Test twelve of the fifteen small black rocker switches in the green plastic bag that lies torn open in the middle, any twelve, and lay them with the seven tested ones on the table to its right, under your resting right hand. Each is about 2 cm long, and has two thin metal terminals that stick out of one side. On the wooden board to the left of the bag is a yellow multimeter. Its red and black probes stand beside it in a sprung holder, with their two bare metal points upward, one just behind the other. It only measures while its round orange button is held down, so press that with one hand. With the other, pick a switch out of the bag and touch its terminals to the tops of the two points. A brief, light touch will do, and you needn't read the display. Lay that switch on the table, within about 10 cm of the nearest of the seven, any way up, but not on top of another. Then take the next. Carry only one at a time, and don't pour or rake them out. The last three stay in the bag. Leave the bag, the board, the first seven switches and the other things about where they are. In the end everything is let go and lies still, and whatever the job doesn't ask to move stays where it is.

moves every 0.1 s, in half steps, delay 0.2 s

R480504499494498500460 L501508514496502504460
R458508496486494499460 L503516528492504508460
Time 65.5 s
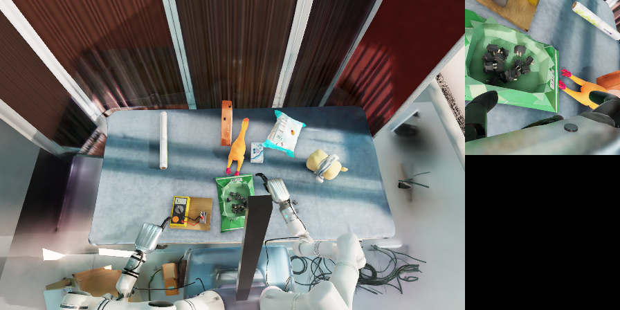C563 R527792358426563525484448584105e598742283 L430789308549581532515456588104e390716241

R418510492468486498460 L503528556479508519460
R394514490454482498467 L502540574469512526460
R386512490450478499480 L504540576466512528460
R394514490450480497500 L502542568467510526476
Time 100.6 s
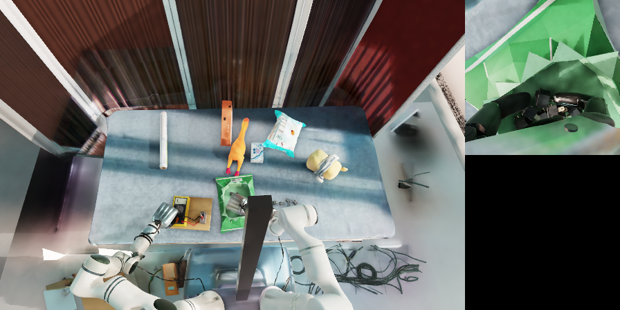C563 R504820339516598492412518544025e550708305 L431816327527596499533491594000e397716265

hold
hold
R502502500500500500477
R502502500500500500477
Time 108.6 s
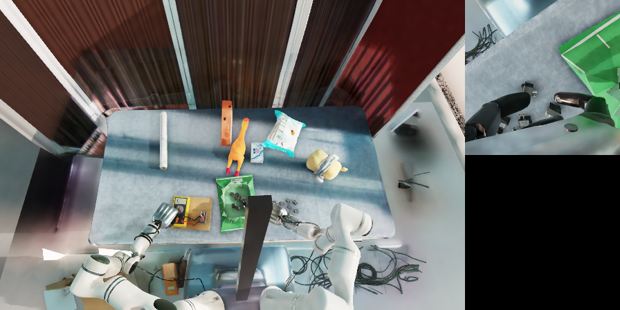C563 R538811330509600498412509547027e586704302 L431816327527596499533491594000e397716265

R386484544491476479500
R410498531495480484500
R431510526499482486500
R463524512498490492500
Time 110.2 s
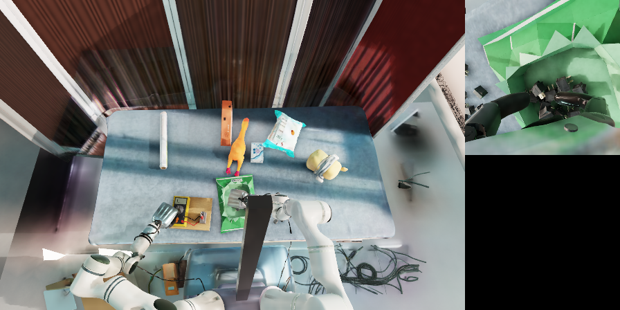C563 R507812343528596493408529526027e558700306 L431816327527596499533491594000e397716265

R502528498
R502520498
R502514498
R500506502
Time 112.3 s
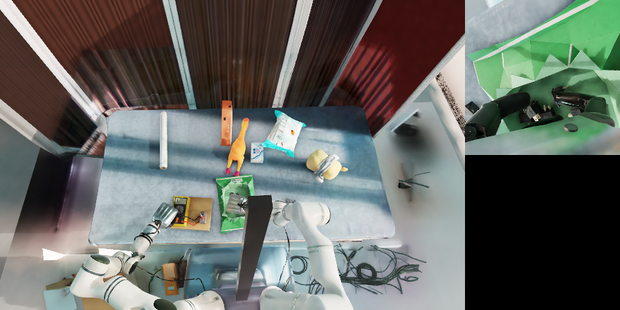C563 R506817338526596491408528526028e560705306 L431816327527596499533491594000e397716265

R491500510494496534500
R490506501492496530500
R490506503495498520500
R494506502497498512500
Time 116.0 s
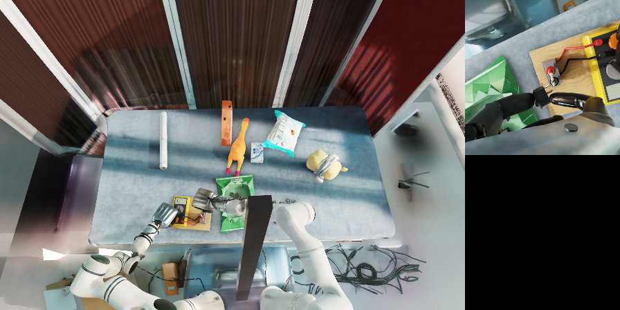C563 R467792333500598482407507536017e545695302 L431816327527596499533491594000e397716265

R500500504
hold
hold
hold
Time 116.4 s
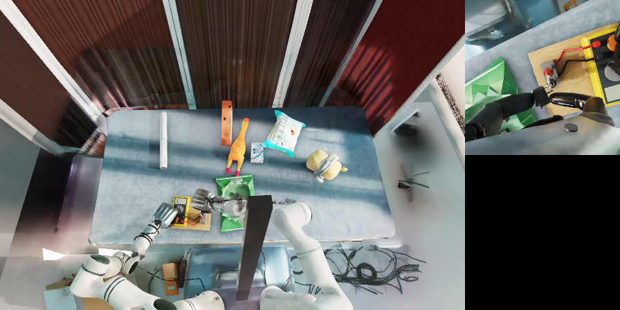C563 R465792333501598482407508536017e543694302 L431816327527596499533491594000e397716265

R498506502502496496490
R498514502502492492490
R498516498500494494490
R500516500
R500514500
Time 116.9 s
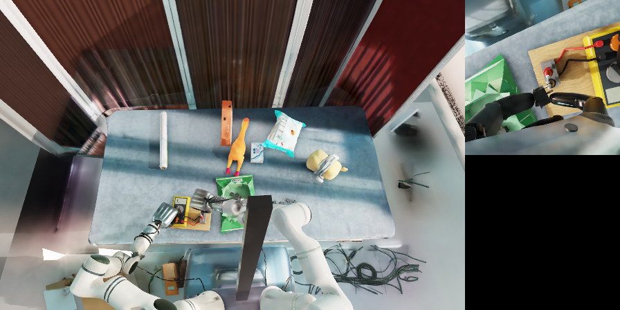C563 R465794333505598483406511533017e543696302 L431816327527596499533491594000e397716265

R500514500
R498510498
R498506500
hold
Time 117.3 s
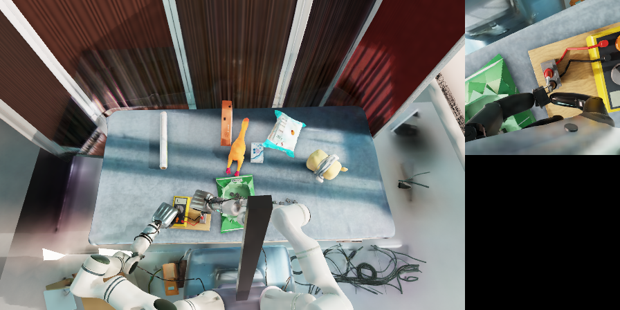C563 R465797333506598483406511533017e543698302 L431816327527596499533491594000e397716265

hold
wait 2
R502502498494500502490
R502502498486500501490
R502502498504500500490
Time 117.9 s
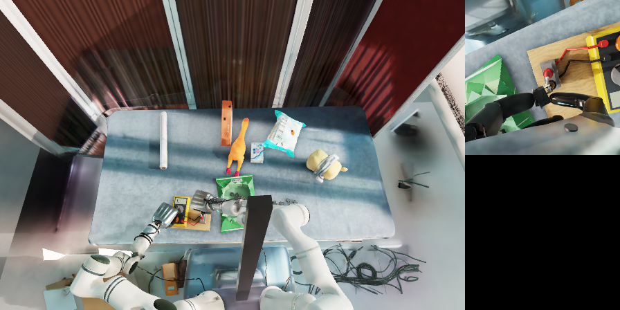C563 R465797333505598482406511533017e543699302 L431816327527596499533491594000e397716265

R504498506512500499490
R501490510524500499490
R511472513520502501490
R520462499506504500490
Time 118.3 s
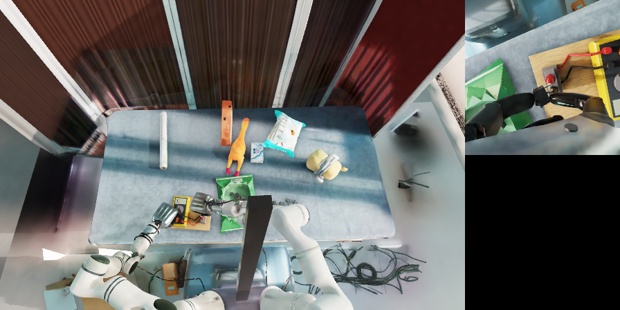C563 R465798332506599484406511532017e542698302 L431816327527596499533491594000e397716265

R564476503502504502490
R602502495500502504490
R633526491496504504490
R630524495498504506490
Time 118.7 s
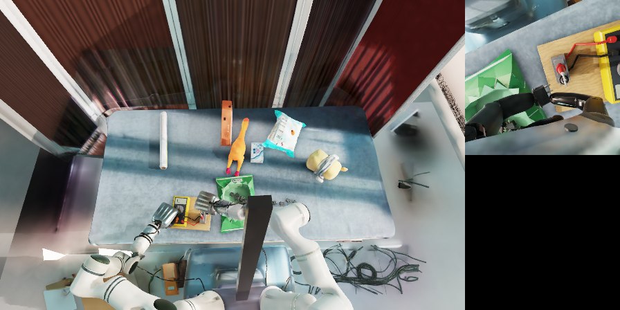C563 R474794331504599489406508534017e542691300 L431816327527596499533491594000e397716265

R631526493498504504490
R631526489498504504490
R631526489498504506490
R633526489496504506490
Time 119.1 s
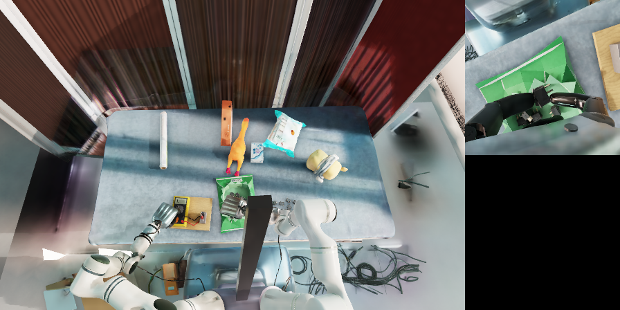C563 R500800329501599487407506535017e562693305 L431816327527596499533491594000e397716265

R635526489496504504490
R635526491498504504490
R635528489500504504490
R633528487500502504490
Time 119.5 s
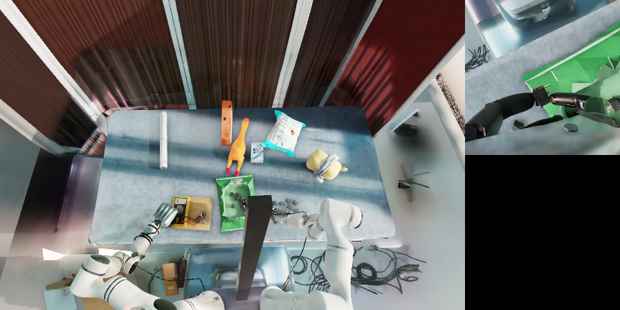C563 R526805326497599483408503538017e581699303 L431816327527596499533491594000e397716265

R625526487498502504490
R617524486498502504490
R595530485
R579534486
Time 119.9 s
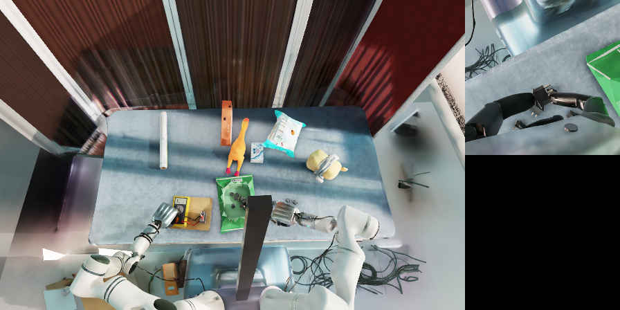C563 R552811324493598482409501540017e594706298 L431816327527596499533491594000e397716265

R543542490498500502490
R520550495
R502540494
R500528496
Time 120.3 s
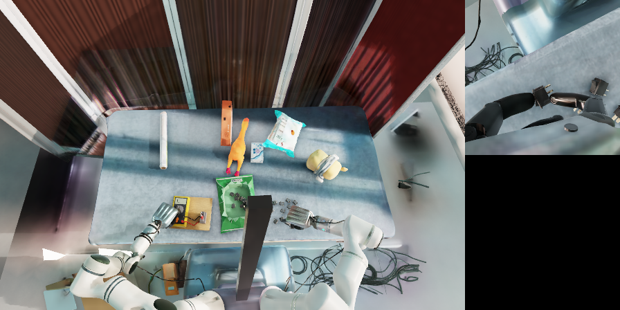C563 R566818323492598481409501541017e600716294 L431816327527596499533491594000e397716265

R498512500
hold
hold
hold
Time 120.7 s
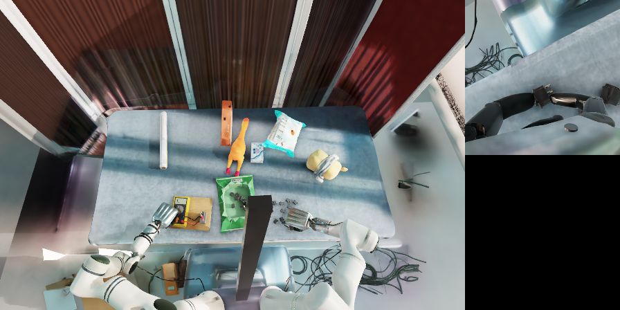C563 R566823322492598481409501541017e600722293 L431816327527596499533491594000e397716265

R500498500500500500520
R500498500500500500520
R500474500500500500516
R500450502502500500505
R465440518498506502500
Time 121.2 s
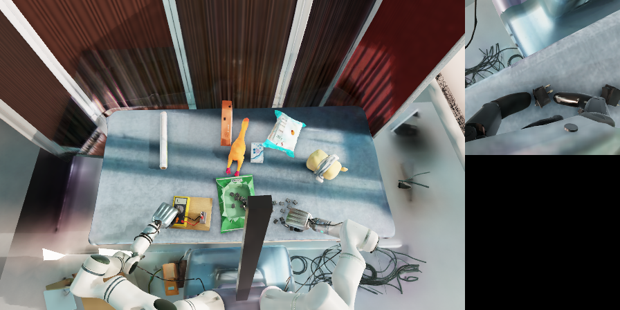C563 R565822322492598480409500541026e600721293 L431816327527596499533491594000e397716265

R428440528492512506500
R391458544489516509500
R377484552487518509500
R365496549485518509500
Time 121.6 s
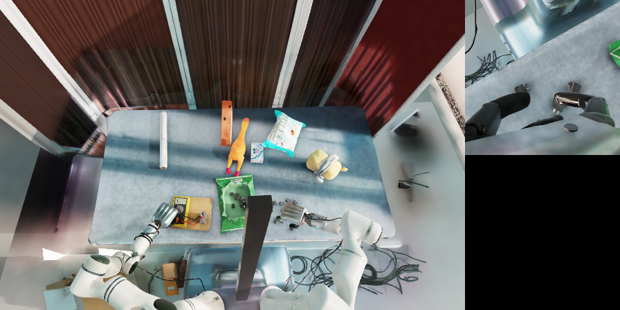C563 R556812325487597477411499546027e596710297 L431816327527596499533491594000e397716265

R363498545483518509500
R363496545483520511500
R365496545485520511500
R376498541487516509500
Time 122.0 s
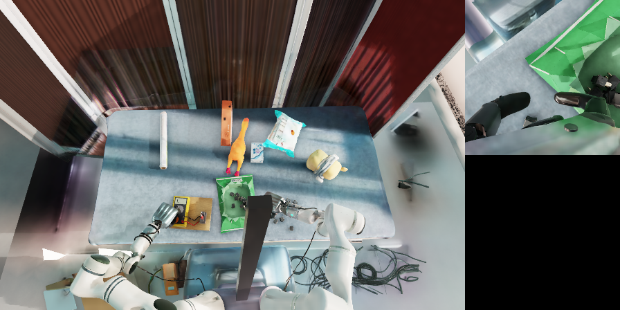C563 R529810336477593470419499558028e583709303 L431816327527596499533491594000e397716265

R384498538490514507500
R408510529492510506500
R427518520492508504500
R464530508496504500500
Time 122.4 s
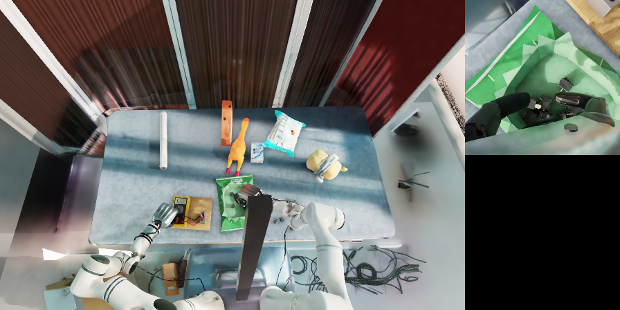C563 R505810345467588466426499568028e571712306 L431816327527596499533491594000e397716265

R482528501
R496520498
R500510496
R502504498
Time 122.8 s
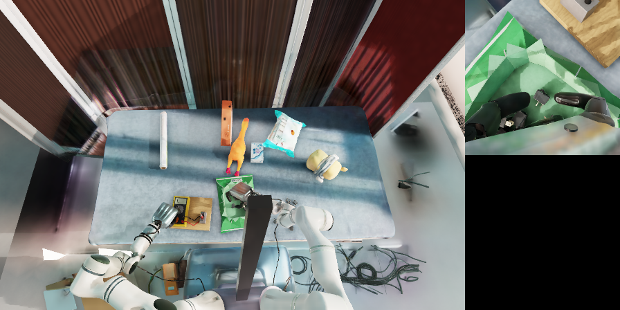C563 R498814347465587465428500570028e565718305 L431816327527596499533491594000e397716265

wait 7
R500518500
R500536500
R500536496
R500528498
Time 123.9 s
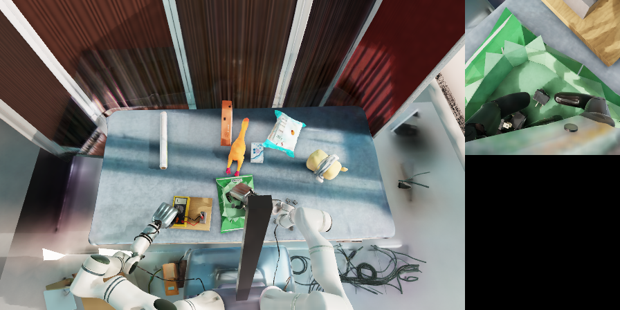C563 R498817347465587465428500570028e564720305 L431816327527596499533491594000e397716265

R500512500
hold
hold
hold
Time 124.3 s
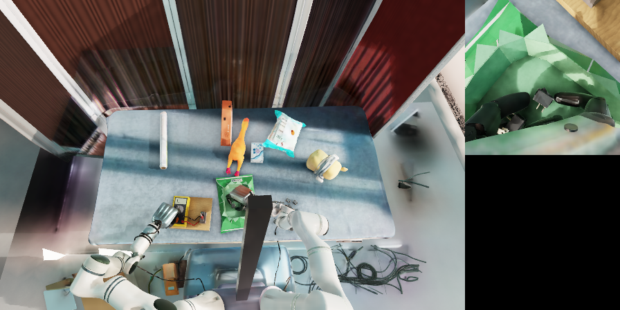C563 R498822346466587464428500570028e564725303 L431816327527596499533491594000e397716265

hold
hold
R500498502500500500469
R500498502500500500469
R500498502500500500483
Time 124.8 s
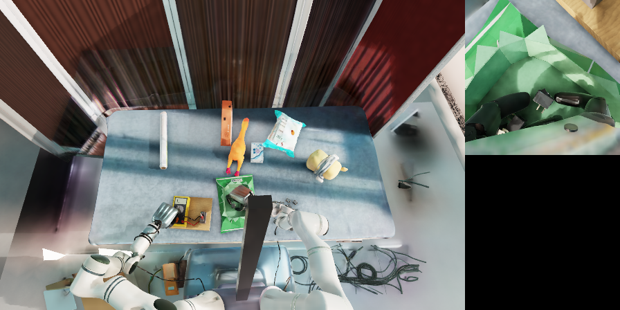C563 R498822346466587464428500570024e564725303 L431816327527596499533491594000e397716265

R500500502500500500483
R498476500500500500483
R498454500
R464424490497508514490
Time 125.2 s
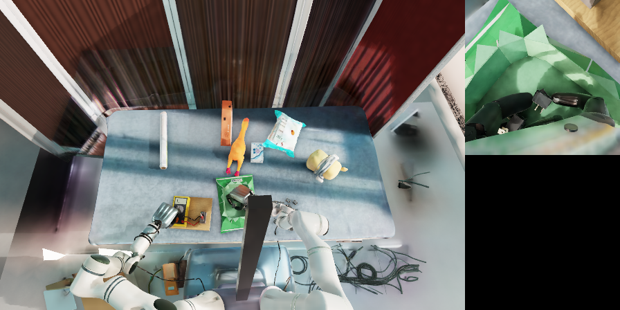C563 R498821346466587464428500570021e564724304 L431816327527596499533491594000e397716265

R437410477497514526490
R404414459494520538490
R392426458496522542490
R394438452494520540490
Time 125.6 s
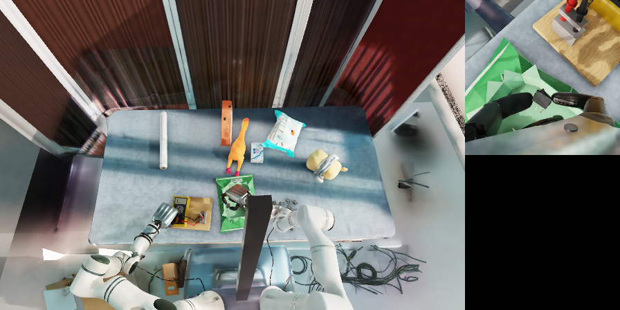C563 R490807342455582466433493574021e565717305 L431816327527596499533491594000e397716265

R402446453492518534490
R422456464495516528490
R434466468495512522490
R455480480497508514490
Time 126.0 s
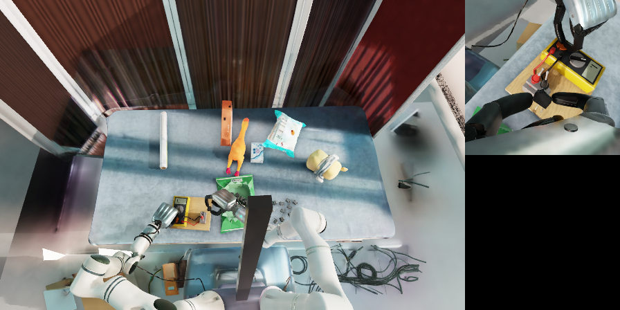C563 R470795334432567472447480582021e560722304 L431816327527596499533491594000e397716265

R467490482498504508490
R484498491
R492498498
hold
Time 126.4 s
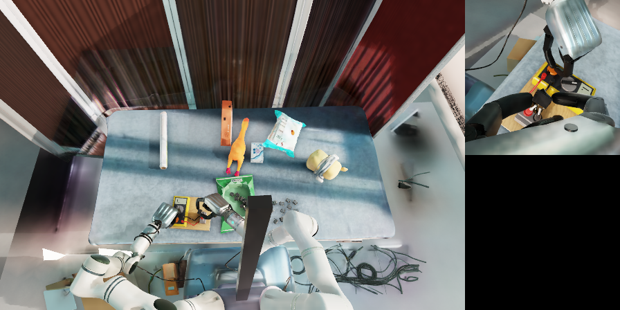C563 R462792330425561474452477585021e555726303 L431816327527596499533491594000e397716265

hold
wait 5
R500510498498496498490
R500520496498492496490
R502522496500494496490
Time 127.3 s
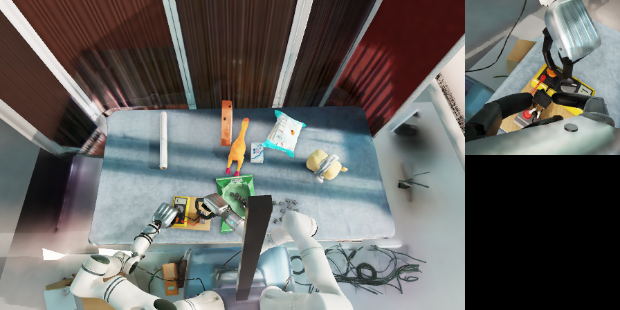C563 R461792330425560474452478585021e555726302 L431816327527596499533491594000e397716265

R502520498
R502518498
R502514500
R502508500
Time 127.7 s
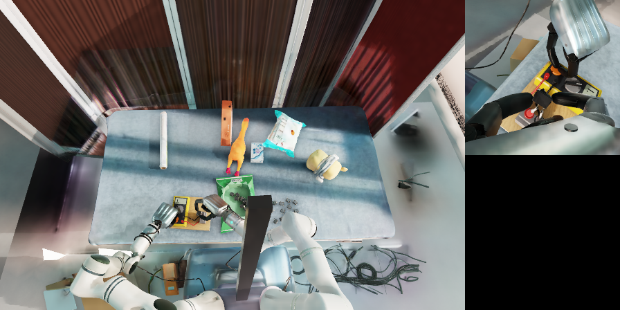C563 R461795330426561471450479584021e555727302 L431816327527596499533491594000e397716265

R504504498
R504504498
R504502500
R502500502
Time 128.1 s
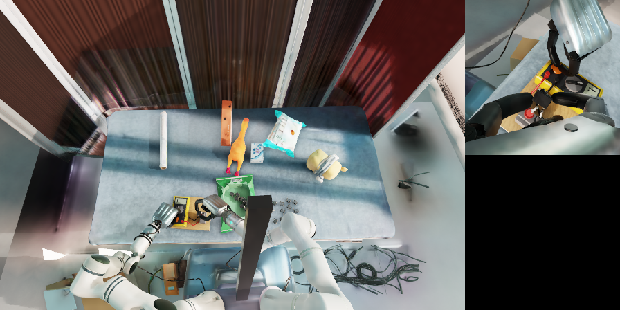C563 R461796329426561471450479584021e554728302 L431816327527596499533491594000e397716265

hold
R502500502
R502500504
R502500504492500500490
R500500504486500501490
R498498502506500500490
R498498498526500497490
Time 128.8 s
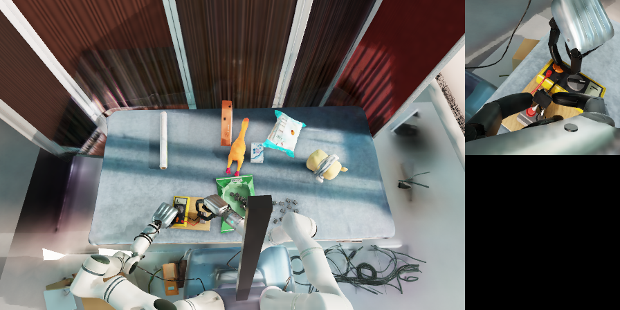C563 R462797330427560469449482584021e555728302 L431816327527596499533491594000e397716265

R506484496518500499490
R514468501
R557482527500504494490
R592506541499506488490
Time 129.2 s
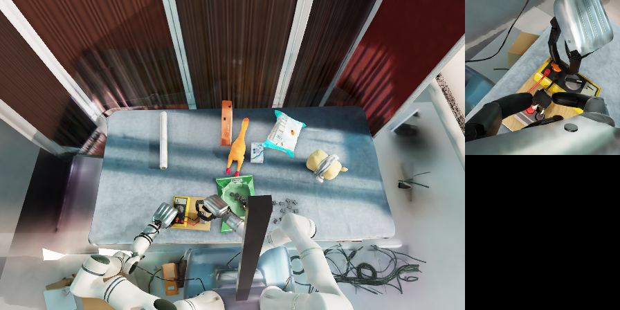C563 R462794330427564475449475582021e556728302 L431816327527596499533491594000e397716265

R616524548499506484490
R616528544499504484490
R620530544499506482490
R620530544499506480490
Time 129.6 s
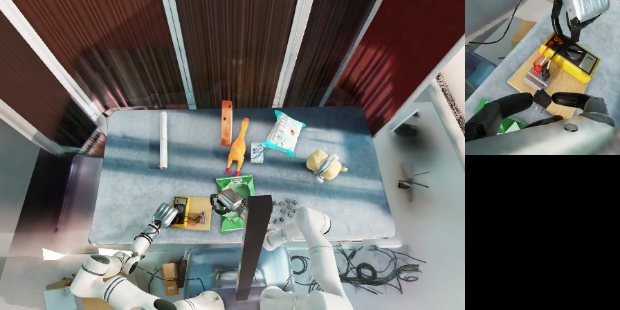C563 R481796337432569476450479584021e566721304 L431816327527596499533491594000e397716265

R618530544499506480490
R618530546499506480490
R618530544499506480490
R618530544499506478490
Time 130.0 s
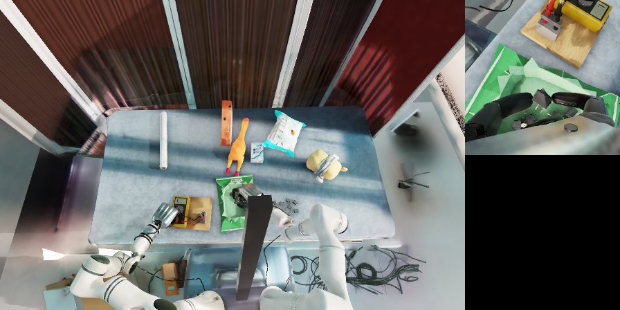C563 R505802346441578478451487586021e577716304 L431816327527596499533491594000e397716265

R618530544499506480490
R618528546499506482490
R610528540499504482490
R600526537499502484490
